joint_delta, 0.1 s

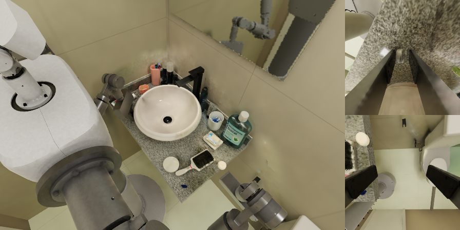R joints 120 -71 -81 -114 21 132 2, 394 -427 128, 24 1 -97, -3 -100 -2, 94. L joints 81 116 74 114 -165 108 -114, 293 270 19, 17 -19 -97, 71 70 -1, 24. Camera 71 -413 955, 37 47 -80, 79 -61 0

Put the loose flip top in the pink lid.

L504502500498501493497495
